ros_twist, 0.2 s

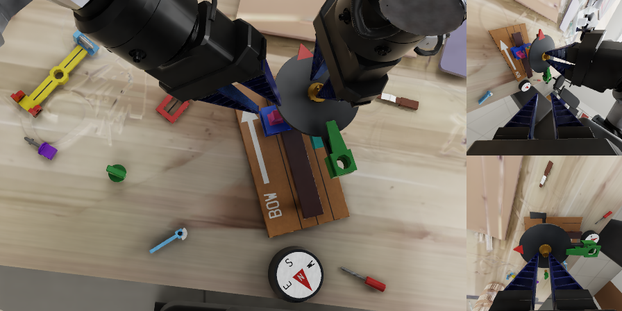R 348 50 173, -8 1 -100, -93 -36 7, 22. L 296 130 245, -13 -73 -67, 20 -68 70, 29. Camera 126 220 847, 17 -10 -98, 9 -99 12

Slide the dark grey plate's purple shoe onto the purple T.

right_twist: {linear: {x: 0.002, y: 0.001, z: 0.001}, angular: {x: 0.00, y: 0.00, z: 0.00}}
right_gripper: {position: 0.029}
left_twist: {linear: {x: 0.000, y: 0.000, z: 0.000}, angular: {x: 0.00, y: 0.00, z: 0.00}}
left_gripper: {position: 0.029}
